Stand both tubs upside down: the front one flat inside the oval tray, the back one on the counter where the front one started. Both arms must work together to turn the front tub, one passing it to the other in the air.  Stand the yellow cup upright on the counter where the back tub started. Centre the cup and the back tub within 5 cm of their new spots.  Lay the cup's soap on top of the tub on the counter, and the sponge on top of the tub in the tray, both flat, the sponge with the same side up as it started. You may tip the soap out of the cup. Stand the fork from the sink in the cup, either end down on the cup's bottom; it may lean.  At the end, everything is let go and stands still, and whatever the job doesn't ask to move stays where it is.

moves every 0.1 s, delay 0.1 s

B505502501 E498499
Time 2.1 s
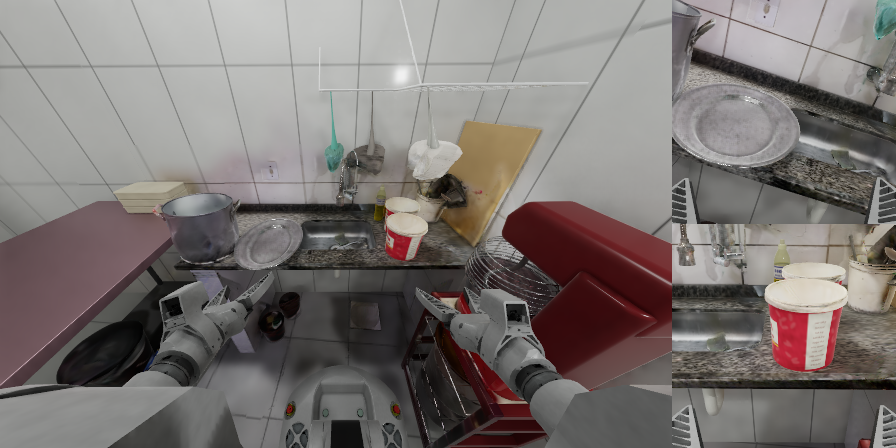C534 R572609332500540592600500500119e550562171 L441603336500534594595471511119e456563171 E500533

B509504501
B514506501
B518507501
B520508501
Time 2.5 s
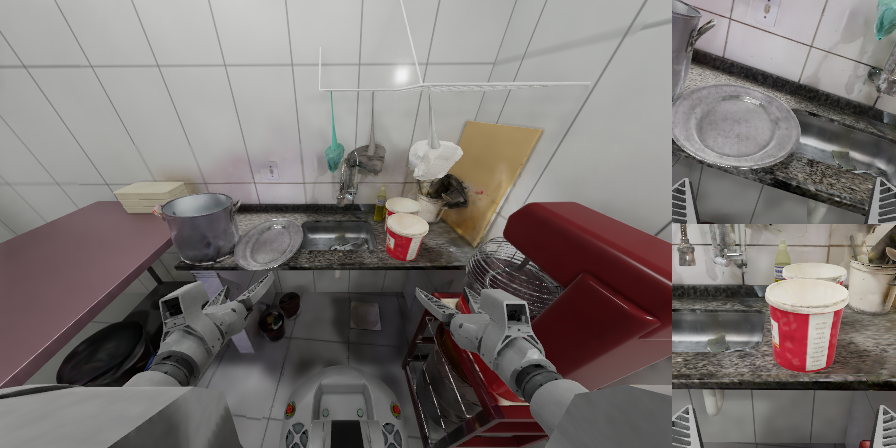C534 R571609333500540592600500500119e550562172 L441603337499534594595471511119e456563172 E500533

B521509502
B521509502
B521509502
B521509501
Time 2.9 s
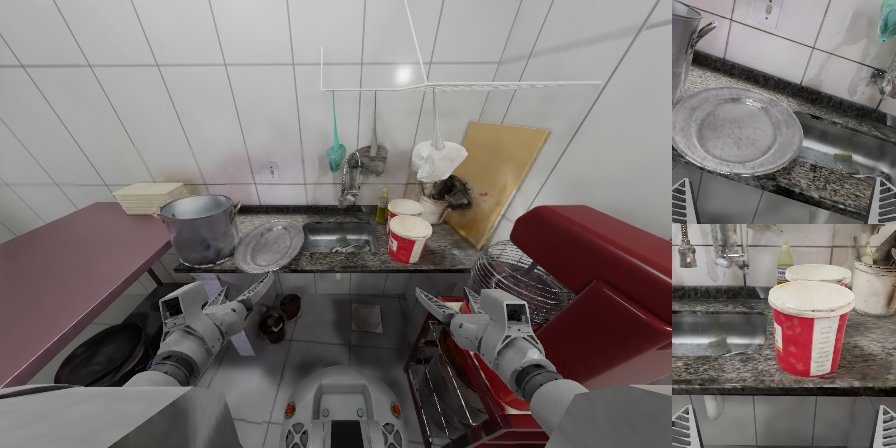C533 R574611339500540592600500500119e553563177 L444605342499534594595471511119e459565177 E500533

B521509501
B521509501
B521510501
B521510501
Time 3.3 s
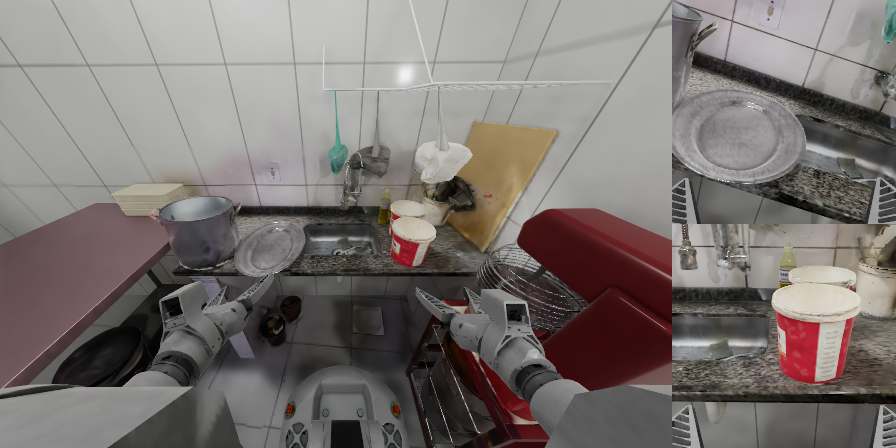C533 R569613332501540592600500499119e547565171 L439607336500534594595471510119e453567172 E500533

B521510502
B522509502
B522509502
B522509501
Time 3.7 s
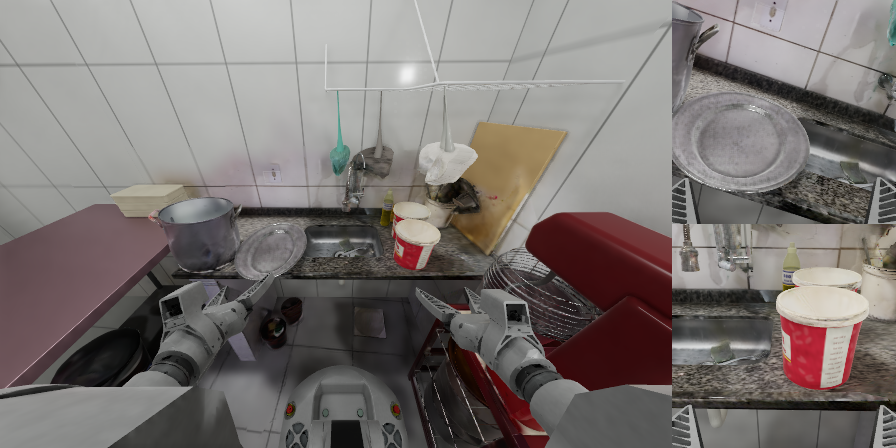C533 R573608338500540592600500500119e552561177 L443602341499534594595471511119e458562177 E500533

B521509501
B521509501
B521509502
B521509502
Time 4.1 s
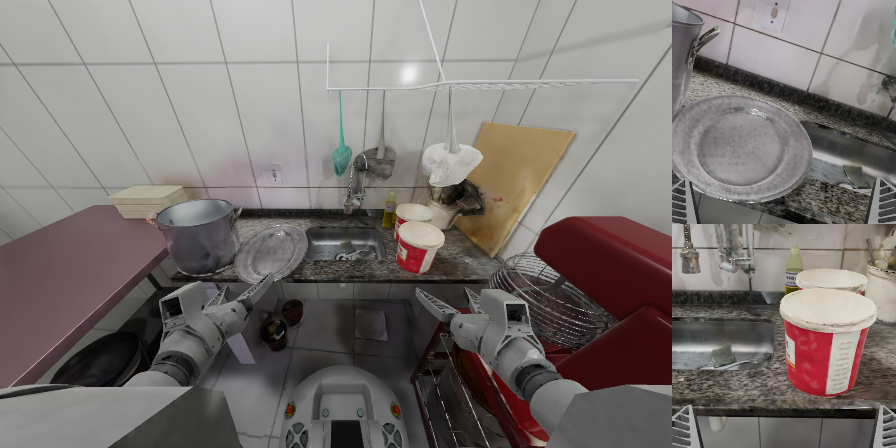C532 R570609334502540592600500498119e546562173 L439603339501534594595471510119e453563174 E500533

B521510501
B521510501
B521510501
B521509502
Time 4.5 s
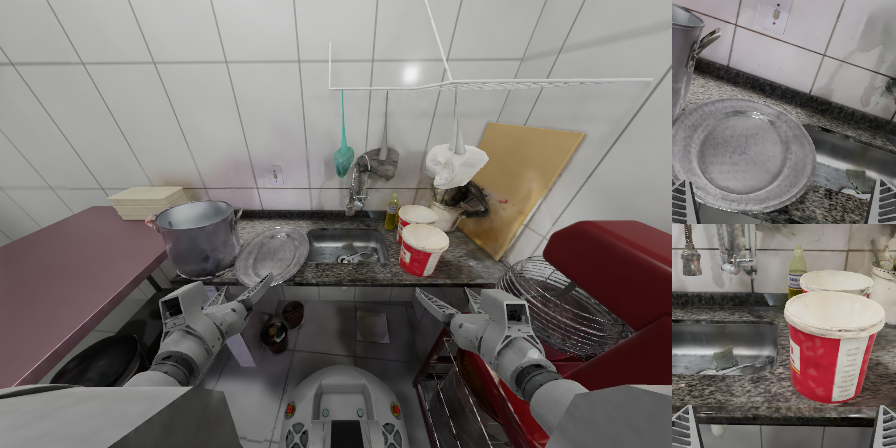C532 R571608338499540592600500501119e552560176 L440602340498534594595471512119e458562175 E500533

B521509502
B521509502
B522509501
B522509501
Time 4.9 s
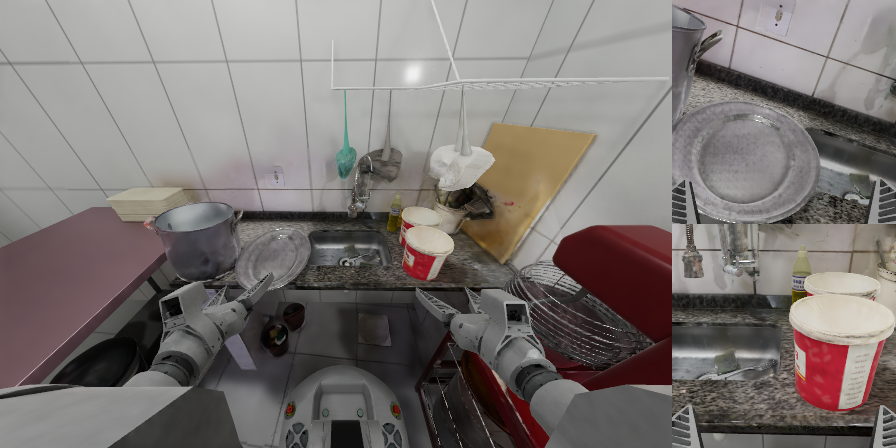C533 R570611338500540592600500500119e549564177 L439605340499534594595471512119e456565176 E500533

B522509501
B521509502
B521509502
B521510501
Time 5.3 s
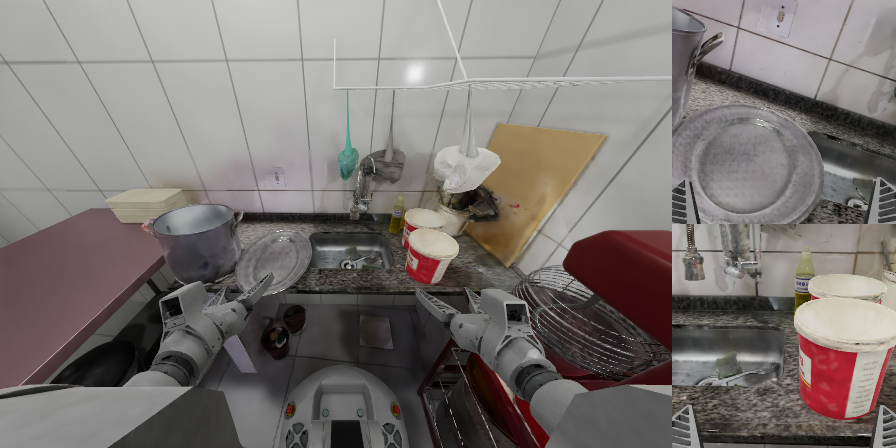C533 R571610336500540592600500500119e550563175 L440604339499534594595471511119e456564175 E500533

B521510501
B521510501
B521509502
B521509502
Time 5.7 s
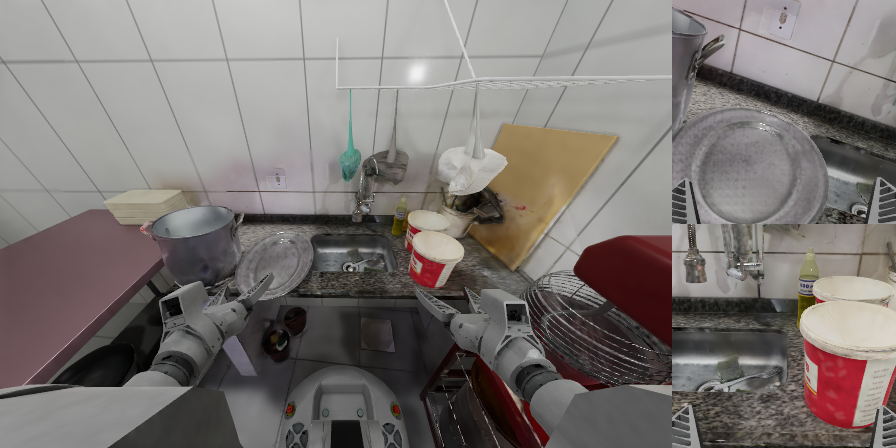C533 R569610335501540592600500499119e547563174 L438604338500534594595471511119e453564174 E500533

B521509502
B521509501
B522509501
B522509502
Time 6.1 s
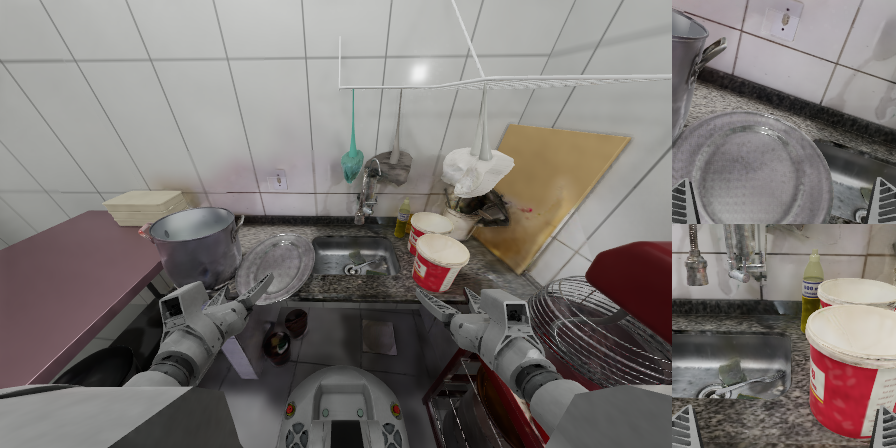C533 R571609337500540592600500500119e550562176 L440603340499534594595471511119e456563176 E500533

B522509502
B521510502
B521510501
B521510501
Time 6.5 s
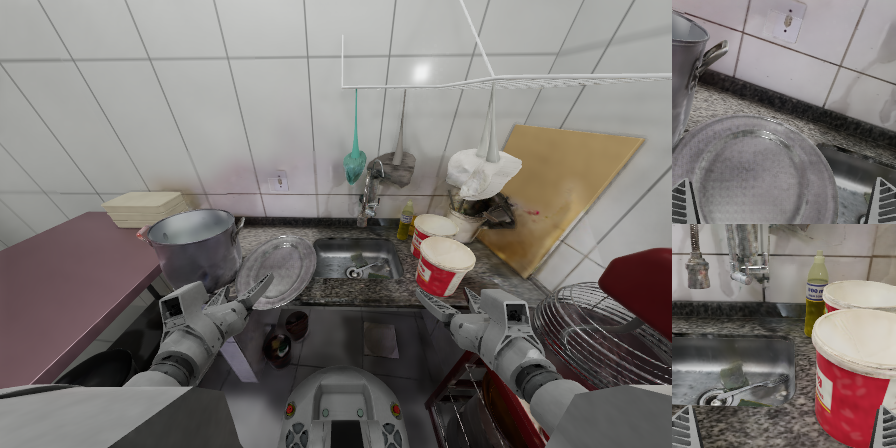C533 R570607336501540592600500499119e548559175 L440600340500534594595471510119e454561176 E500533

B521509501
B521509501
B521509502
B521509502
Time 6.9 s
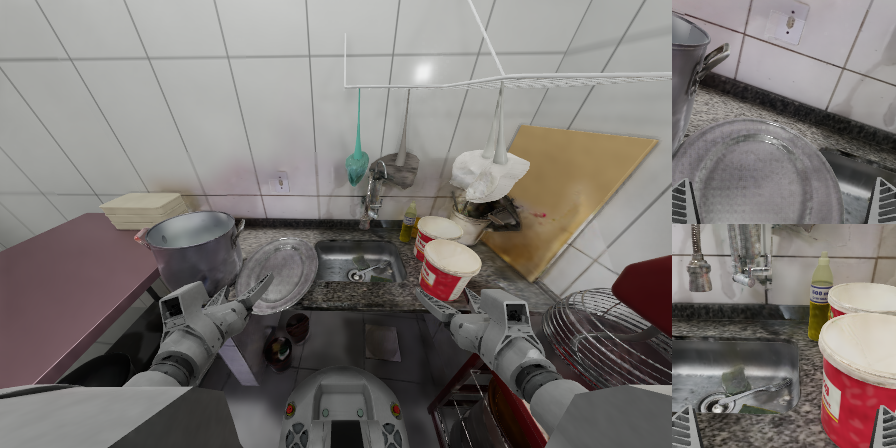C533 R571611337500540592600500501119e551564176 L440605339499534594595471512119e457566175 E500533

B521509502
B521509501
B521509501
B521509501
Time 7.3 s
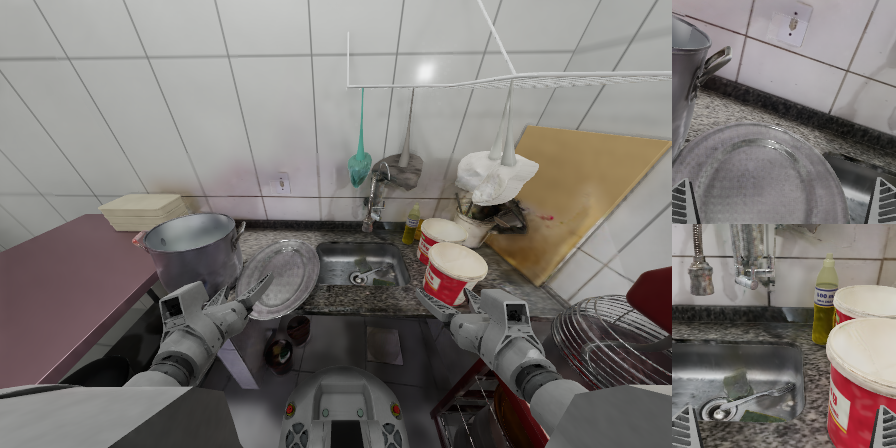C533 R572608337500540592600500500119e551561175 L441602339499534594595471512119e457562175 E500533

B522509501
B522509501
B522510502
B521510502
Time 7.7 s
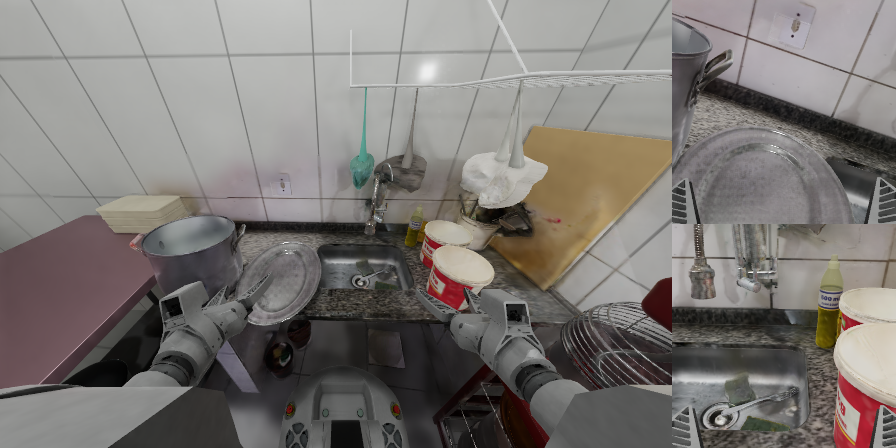C533 R568611334500540592600500500119e547563173 L437605337499534594595471512119e453565172 E500533

B521510502
B521509501
B521509501
B521509501
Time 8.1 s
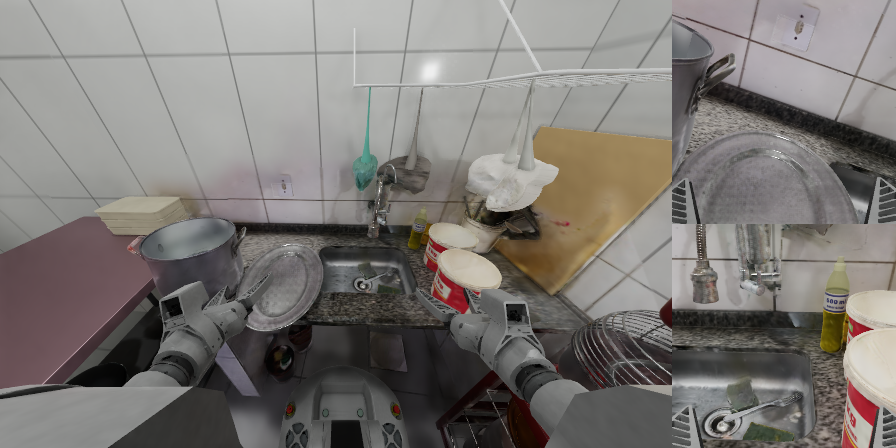C533 R571609335501540592600500499119e549562174 L440603339500534594595471511119e455563174 E500533

B521509502
B521509502
B521509502
B522509501
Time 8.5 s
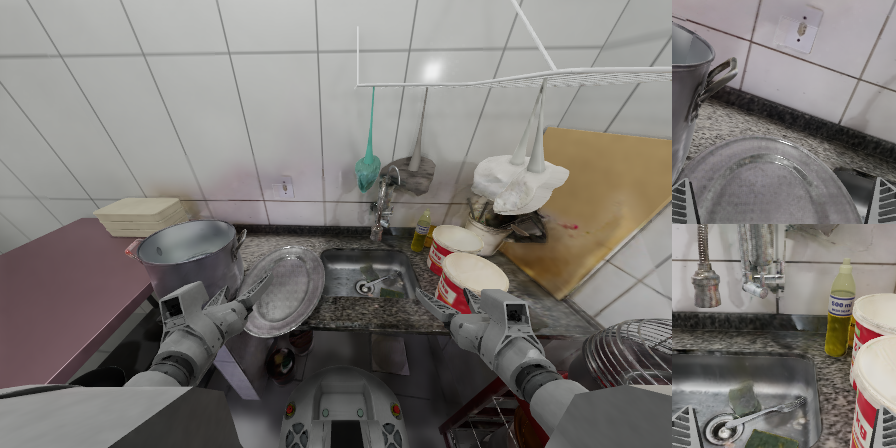C533 R571608336500540592600500500119e550561175 L440602339499534594595471512119e456562174 E500533

B522509501
B522509501
B521509501
B521510502
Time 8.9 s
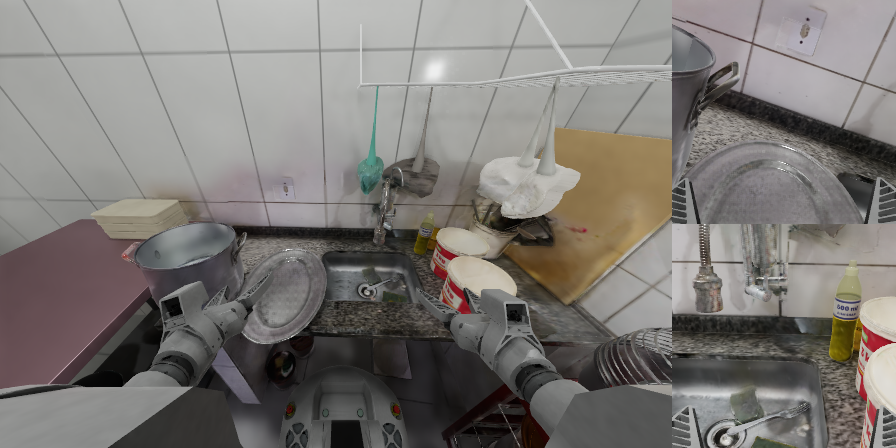C533 R567611335501540592600500499119e545564174 L437605339500534594595471511119e452565174 E500533

B521510502
B521510502
B521509501
B521509501
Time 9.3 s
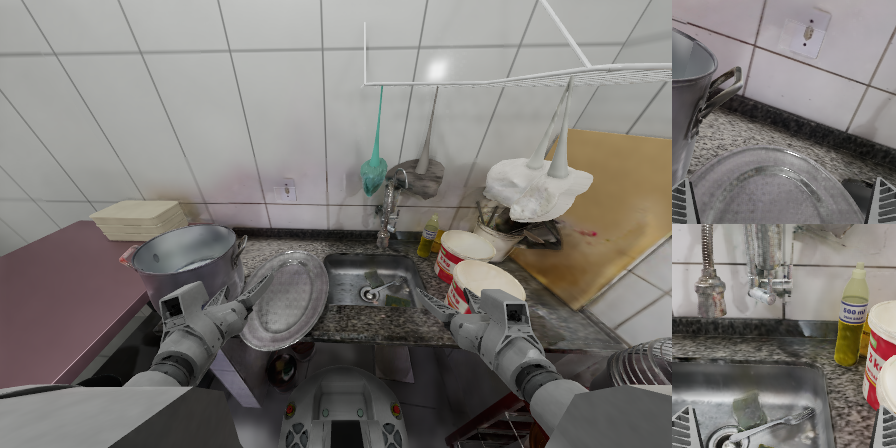C533 R569608336500540592600500500119e548561175 L439602339499534594595471511119e455562175 E500533

B521509501
B522509501
B522509502
B522509502
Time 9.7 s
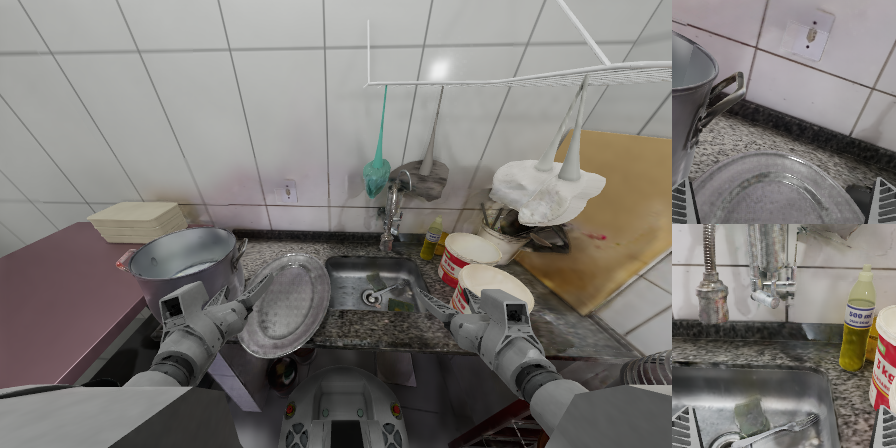C533 R570611336500540592600500500119e549563174 L439605339500534594595471511119e455565175 E500533

B521509502
B521509501
B521509501
B521509501
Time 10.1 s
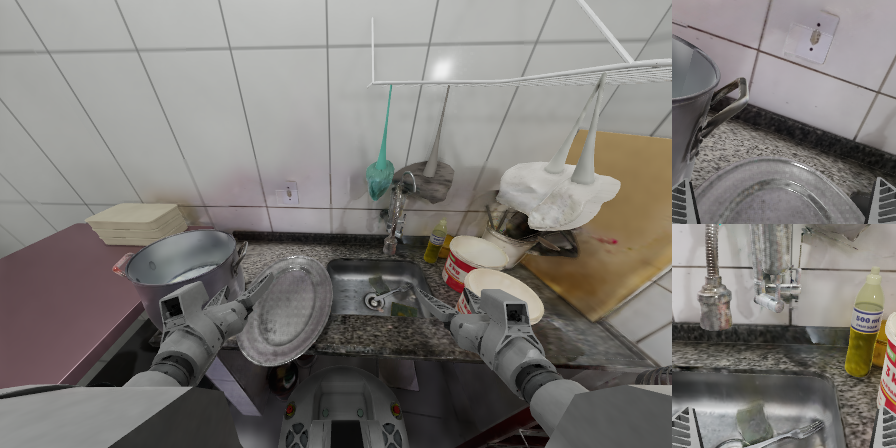C532 R572609336500540592600500500119e550561175 L441603339499534594595471511119e457563175 E500533

B521509501
B521510502
B521510502
B517508501
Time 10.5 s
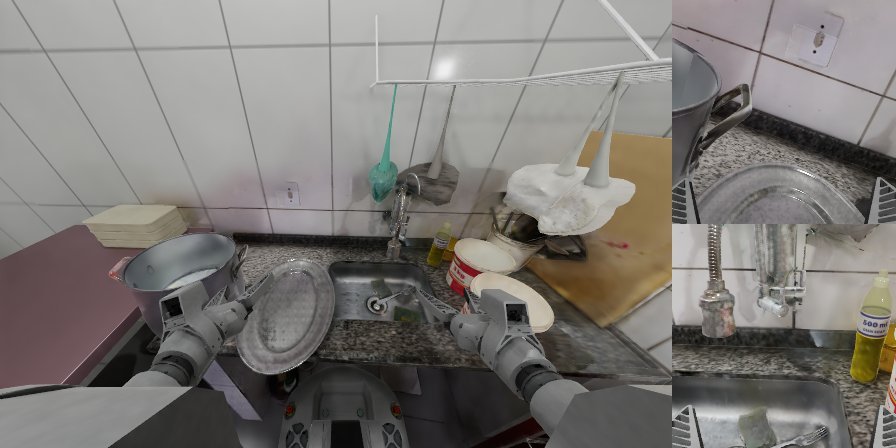C533 R575614337500540592600500500119e554567175 L444608340499534594595471511119e460568175 E500533

B512506501
B508504500
B505502500
hold
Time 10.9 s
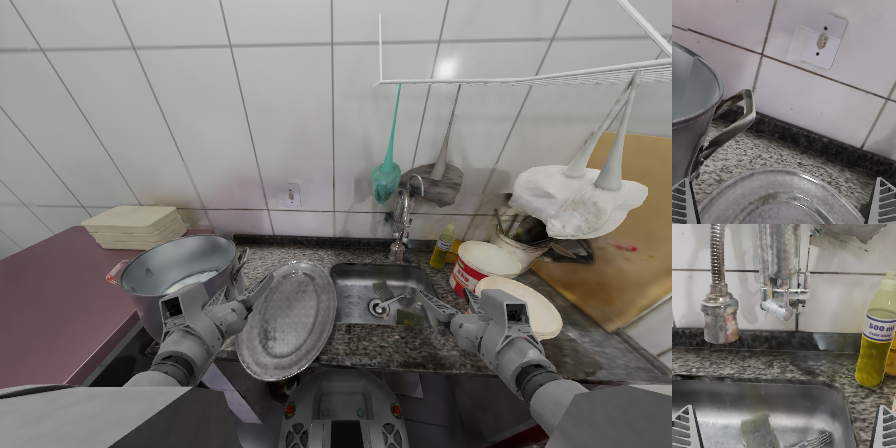C533 R571609335499540592600500501119e552562174 L441603337498534594595471512119e459563173 E500533

hold
hold
hold
R505502497501499495479 L514501505502503504476
R509504494501498490479 L529503510505506507476
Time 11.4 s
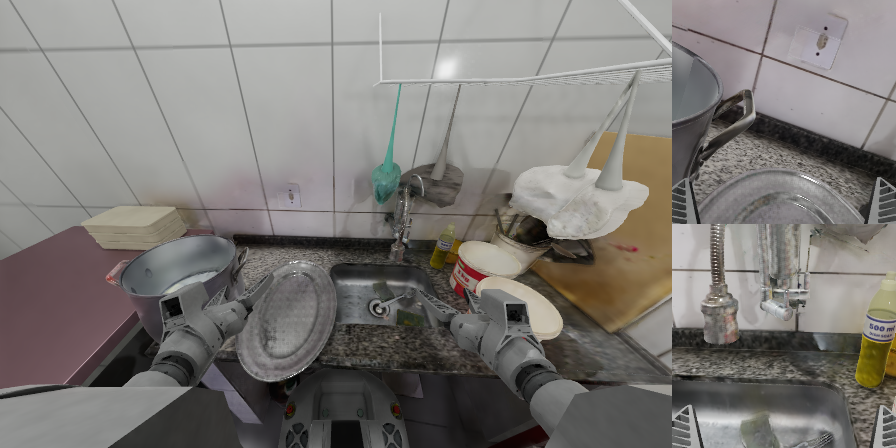C533 R572609335499540592600499501113e553561173 L442603337499534594595472512112e458563173 E500533

R511506491501498487490 L534505511506507509491e464505502
R508503494501499491500 L522504506503505506500e466504502
R506504493501499492480 L525502507504506506479
R509504493501498489480 L531502510505507508478
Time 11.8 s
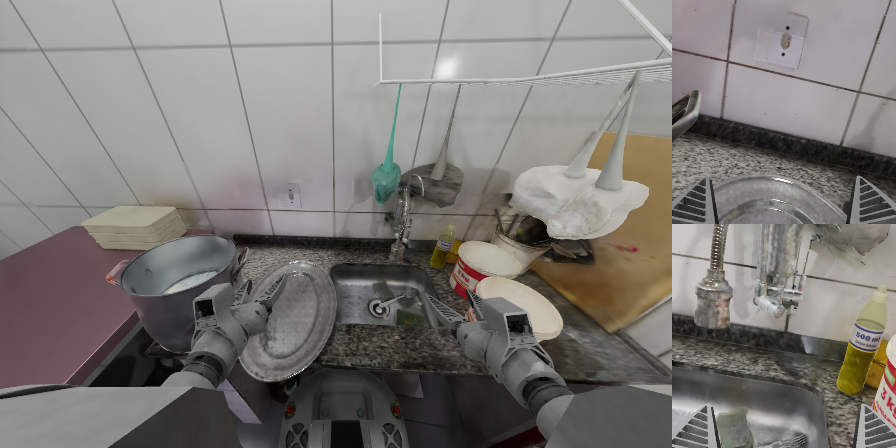C533 R576610333503538593599484503091e555557171 L453604341503528596598480503088e448565173 E500533

R510506491501498488490 L534503512506507509490
R507504494501499492500 L521501509504505506500
R507504493501499491484 L522501507505505506485
R511503492502498488483 L530501507506506508484
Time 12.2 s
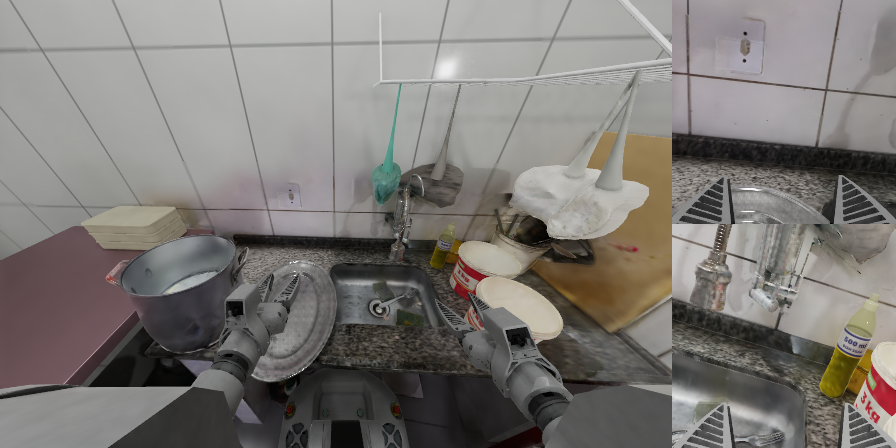C533 R580612330507535594595469504068e558553169 L465606344509522597599491492063e443571178 E500533

R511504490502497487491 L536502508507508508492
R513504488502497487489 L536501506508508509491
R514504486502498486489 L536500503508508509491
R514504486501498487493 L534500502507508508495
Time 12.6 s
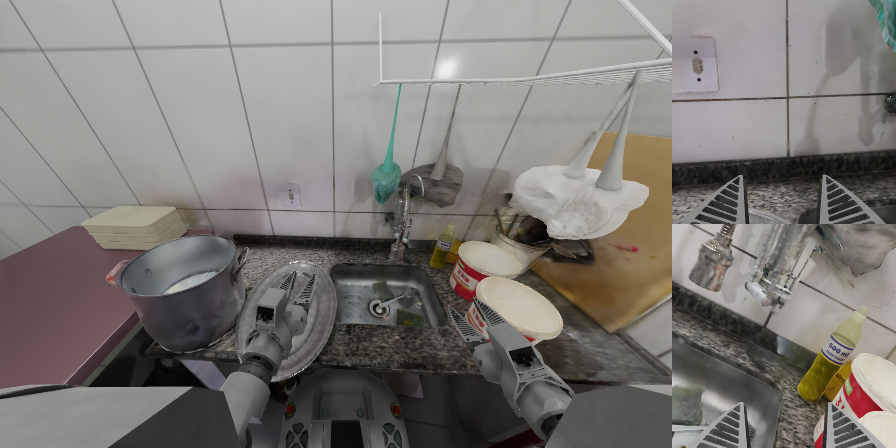C533 R585613325510530595587451506045e560550168 L480607346518514597598504481043e440576182 E500533

R514503485501498487493 L534500500507508508496
R515502484502497486493 L536499498508509508500
R515502484502497487500 L534499497508508507500
R515502483502497487500 L533499496508508507500
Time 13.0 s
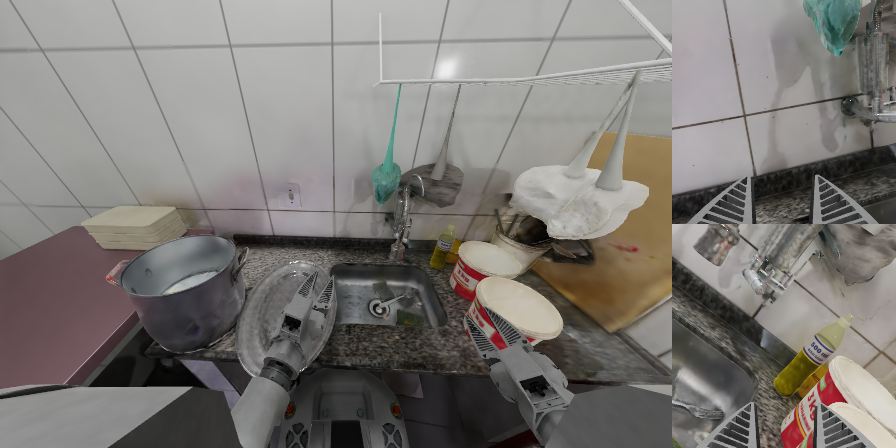C533 R591614319512525596576436507039e562547166 L495607345528507596594517471039e436580187 E500533

R517501482502497487500 L535499494508509508500
R516501482502498487500 L533499493508509508500
R516502483502498487500e499500500 L532499492508508507500
R518502484502497487500 L534499491508508507500
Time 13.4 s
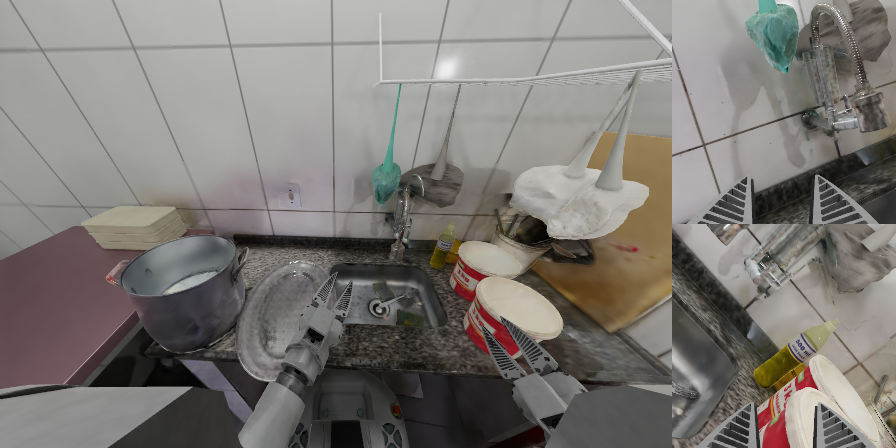C533 R598614312513519597563422507039e564546166 L509607342539501592588530462039e433584192 E500533

R519502485502497488500 L533499491508508507500
R517502488503497487500 L532500490508508507500
R517502490503497487500e502511504 L533500489509508507500
R518502491503498487500 L534500489509508507500
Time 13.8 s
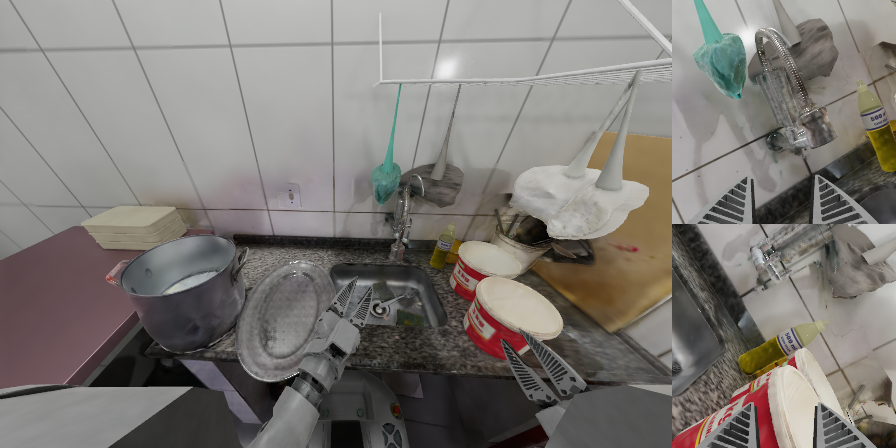C533 R605615307512514598547412507039e566548167 L523607337550496587579543456039e432587197 E500533

R519503493503498488500 L533501488509508507500
R520504495503498487500 L533501487509507507500
R519504496503497487500 L533501486509507507500
R511501498502498493500 L519500492505504504500
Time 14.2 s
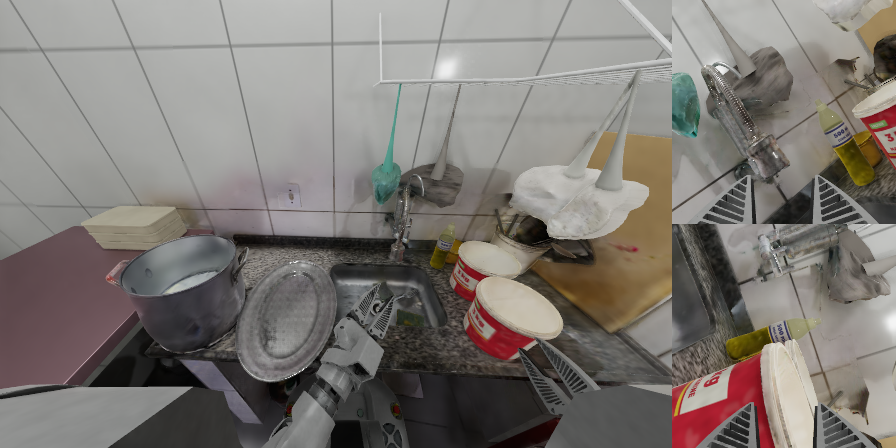C533 R613617303511508599530405504039e568553168 L537608332560491580570555454039e431590202 E500533

R511502499501498493500 L519500492506504504500
R515503499502497489500 L527501487508506505500
R518504499503497488500 L530502486508507506500
R513502500502498492500 L520501492506505504500
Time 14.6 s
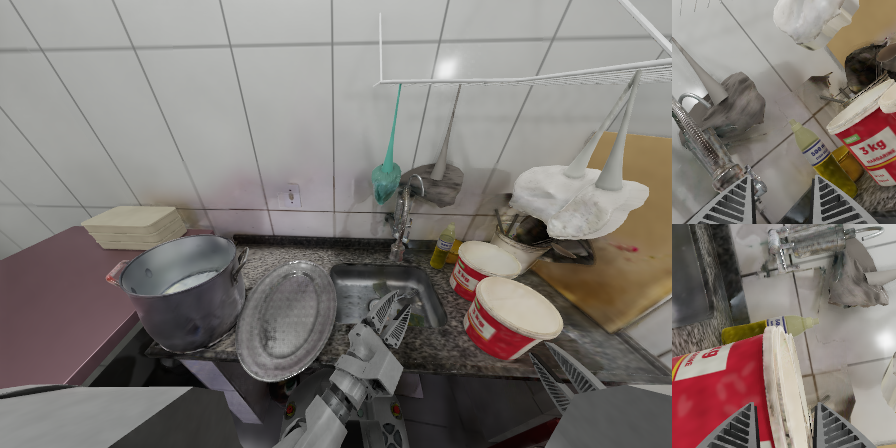C533 R618618302508505600517402503039e572557170 L547609327566489574562564454039e432593205 E500533

R510502501502499493500 L516500493505504503500
R510502500502499493500 L516501492505503503500
R511501500502499493500 L515500493505503503500
R509500501501499494500 L512500495504503502500
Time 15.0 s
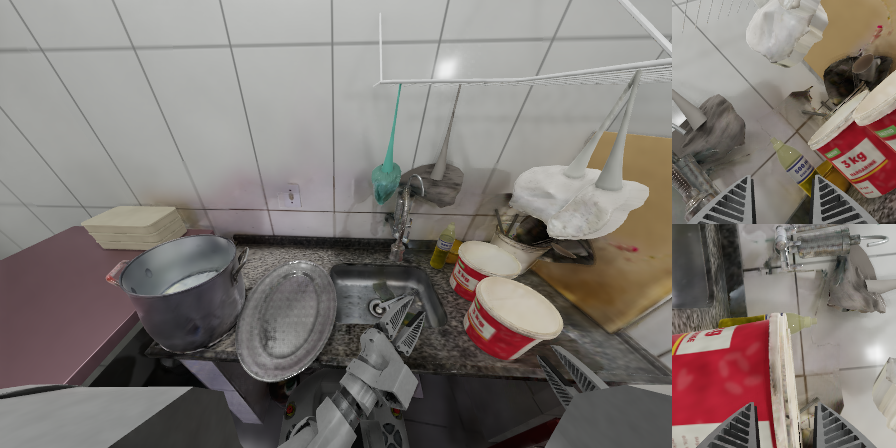C533 R622620301507502600509400501039e575560172 L553610323570487570557569455039e432594209 E500533

R508500501501499496500 L510499497504502502500
R507500501501499497500 L508499497503502502500
R505500501501499497500e496510505 L506499498
R503500501501499497500e494510505 L506500498502501501500
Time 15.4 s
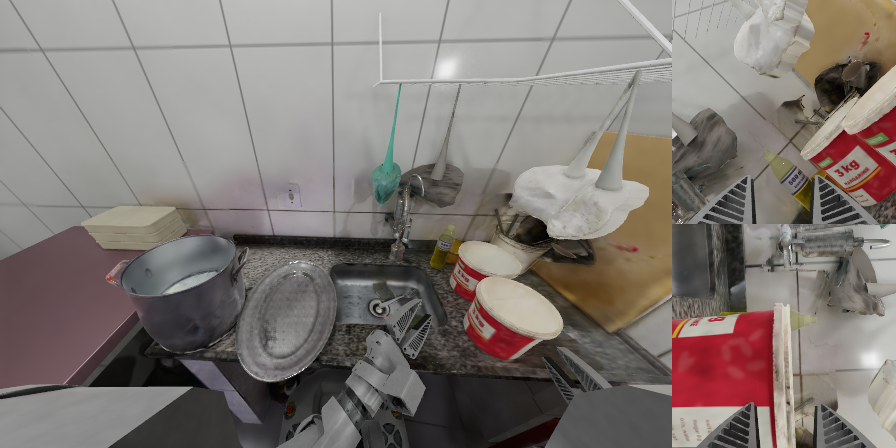C533 R624620301505501600503400501039e576562174 L556610322572487568555571456039e433595210 E500533

R503500501 L505500498
R503499501501500498500 L504499499502501501500
R503499501 L505499498
R504499501501500498500 L505499498502501501500
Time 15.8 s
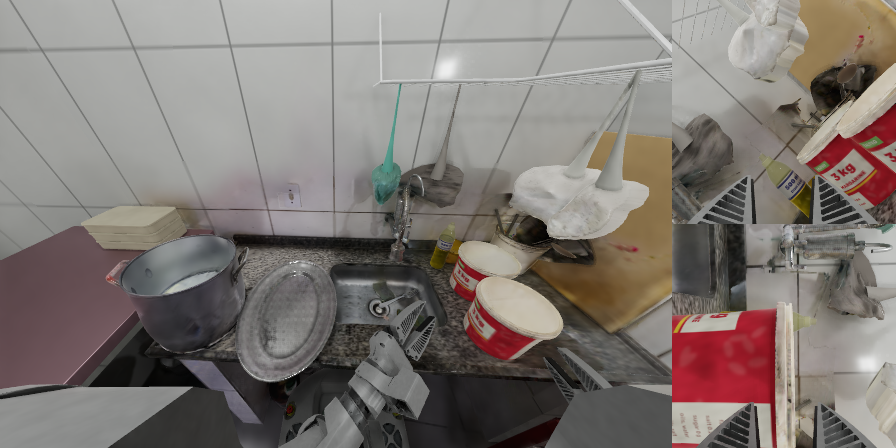C533 R625621301505500600502400500039e575564175 L558610321573486567553573456039e433596211 E500533

R503499501e497506503 L503499500
R502499502e496505503
R501499501
hold
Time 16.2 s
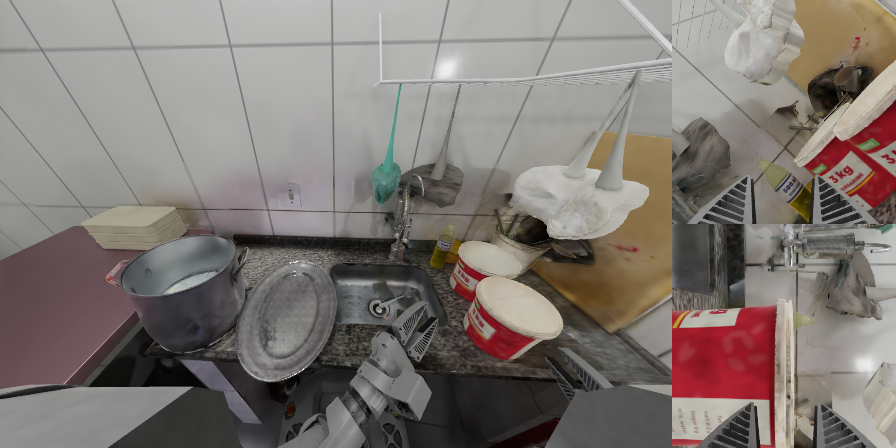C533 R625620301505499600501400499039e575566175 L559610321574486566552573457039e433596212 E500533

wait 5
R501500511
R502501521
R503498524
R503497522
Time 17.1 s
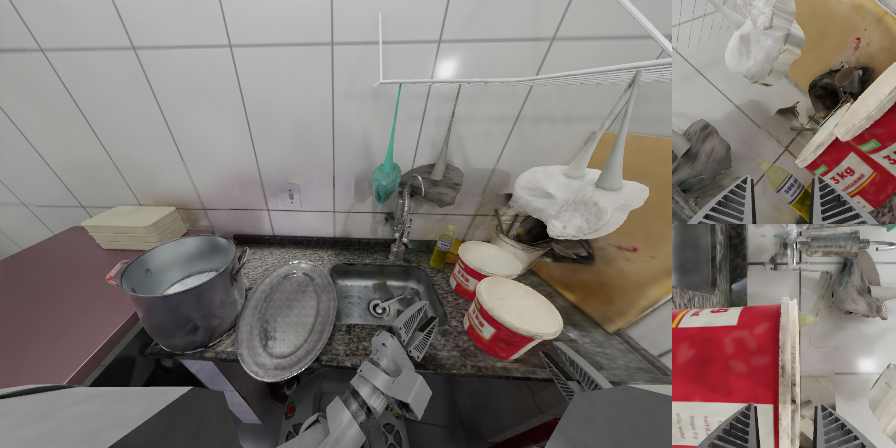C533 R626621307505500600501400500039e575568177 L559610321574486566552574457039e433596212 E500533

R502497516
R501497513
R500498507500500500480
R500497504500500500480
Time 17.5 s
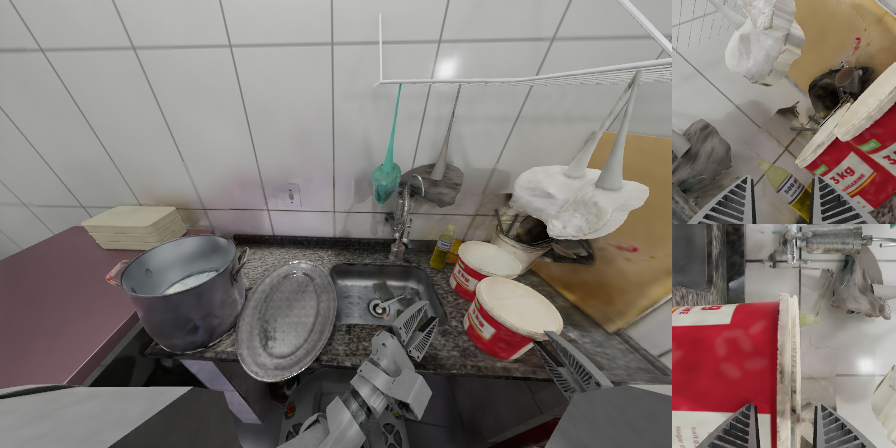C533 R626621311505500600500400500028e576570179 L559610321574486566552574457039e433596212 E500533

R500498501500500500491
hold
hold
hold
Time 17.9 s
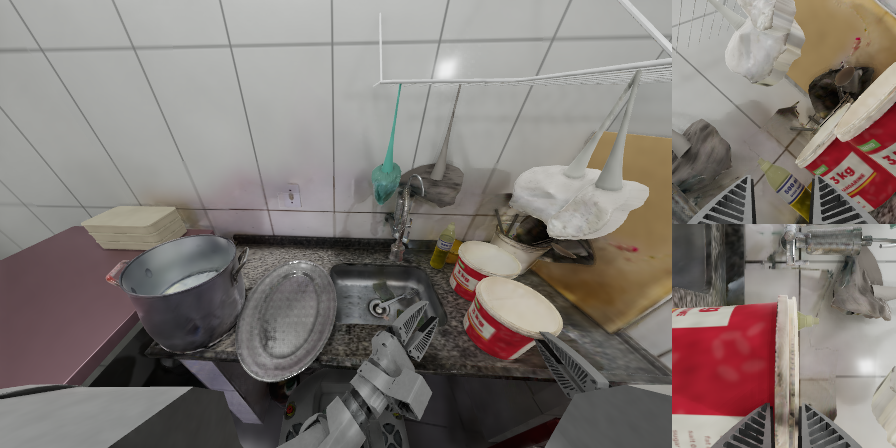C533 R626621312504500600500400500017e576570179 L559610321574486566552574457039e433596212 E500533

R501499501501501500482
R500499501500500500482
R499499501500500500486
R499500500500500500486
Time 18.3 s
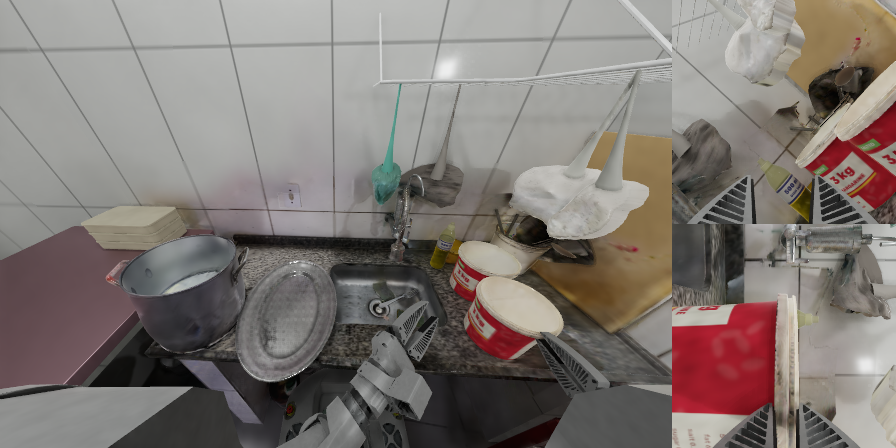C533 R627620312505500600500400500014e576570179 L559610321574486566552574457039e433596212 E500533

R500500500500500500486
R500494497
R500488495
R500484493
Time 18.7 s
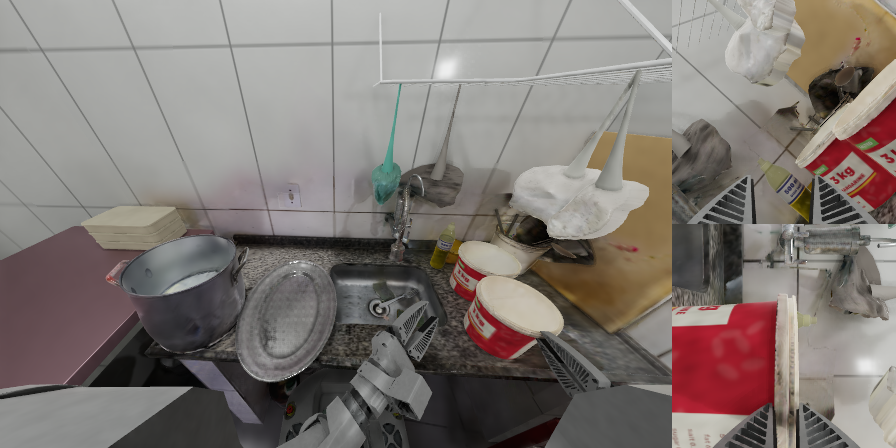C533 R627619311505500600500400500014e576569178 L559610321574486566552574457039e433596212 E500533

R499484493
R499490495
R499497498
hold
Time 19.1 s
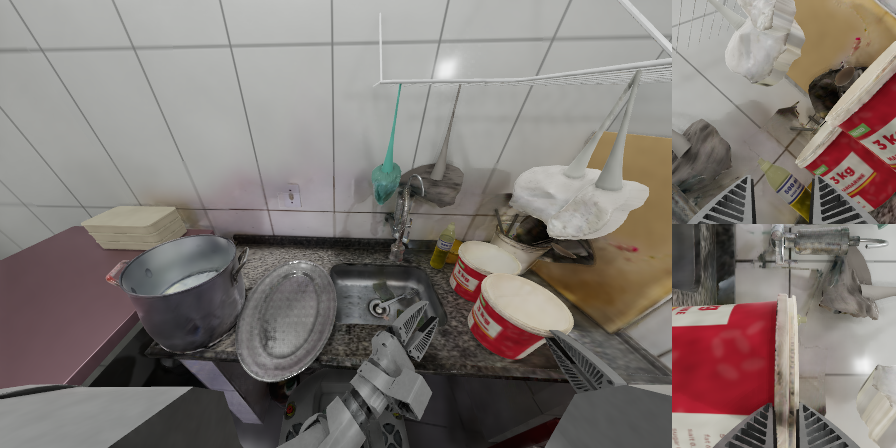C533 R626614309505500600500400500014e576565175 L559610321574486566552574457039e433596212 E500533

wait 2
R496485503497497497490
R491471505494495494490
R487465506492494493490
R492481503494496496490
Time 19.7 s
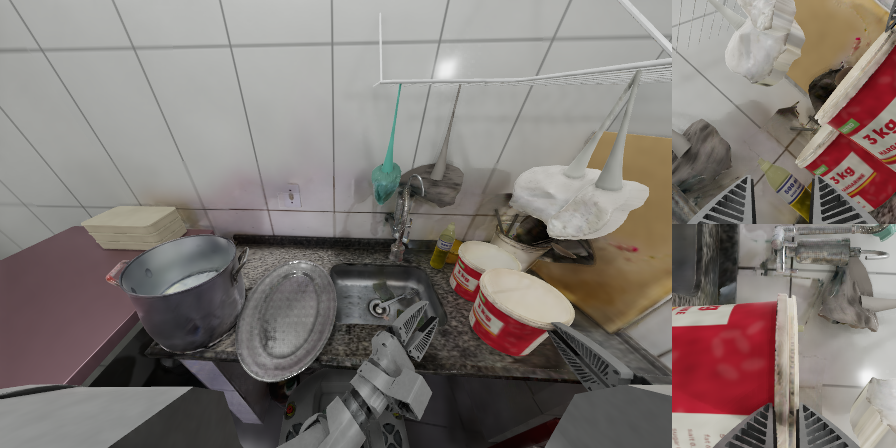C533 R624607311501505600495400505014e577560173 L559610321574486566552574457039e433596212 E500533

R492482504494496495490
R489475507492494493490
R486471508492494493490
R480481512490493492490
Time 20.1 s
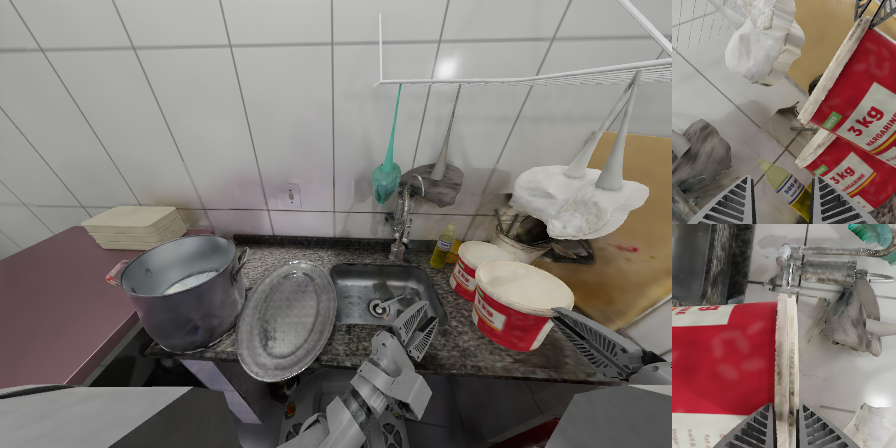C533 R620596314494516599485402515014e581549169 L559610321574486566552574457039e433596212 E500533

R475487518488492491490
R481492514492495494490e506496501
R480503515493496494490e502510503 L504500503
R477508520492496493490 L508499507
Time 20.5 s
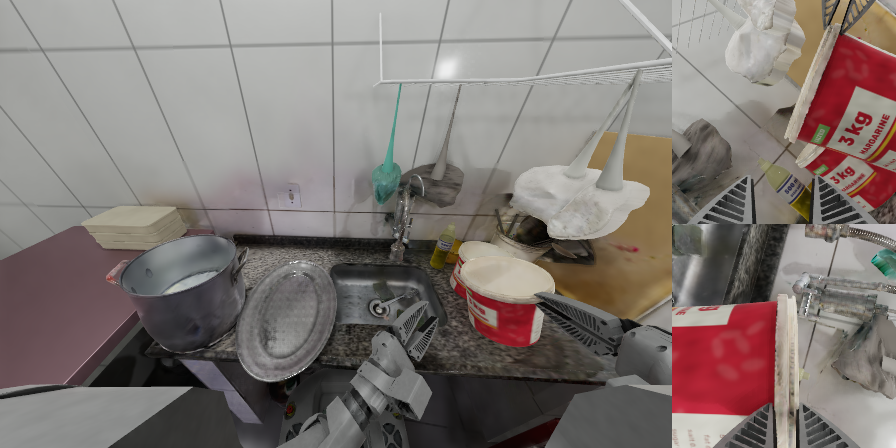C533 R612594319489531595474407527014e585543168 L560610321574486566553574457039e434597212 E500533

R475507523492495493490 L508499509
R472502521492494492490 L509500511
R470499519491494490490e518507508 L511500511
R475497513493496492490e512510508 L508500509
